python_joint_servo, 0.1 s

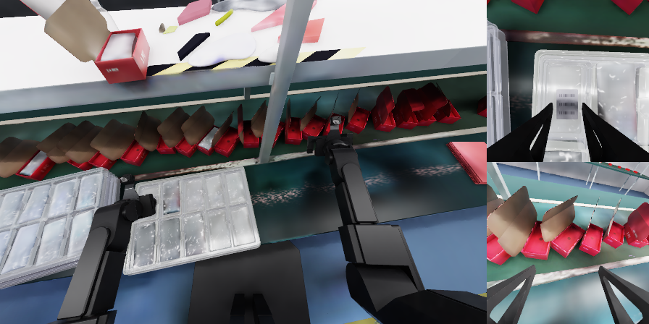R joints -6 9 0 -86 1 -1 34, 612 -287 136, 85 -13 -51, -5 -98 18, 99. L joints -21 -17 12 103 20 6 -60, 376 367 64, 43 10 -90, 23 -97 0, 46. Torso joints 40. Base. Camera 218 25 639, 50 0 -87, 0 -100 0
right.servo_j([-0.109, 0.162, -0.008, -1.504, 0.018, -0.019, 0.599])
right.gripper.move(0.099)
left.servo_j([-0.358, -0.293, 0.205, 1.806, 0.346, 0.106, -1.044])
left.gripper.move(0.046)
torso.move(0.040)
base.move(0.000, 0.000, 0.000)

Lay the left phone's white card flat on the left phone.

left.servo_j([-0.358, -0.289, 0.201, 1.782, 0.344, 0.100, -1.018])
base.move(0.000, 0.000, 0.001)
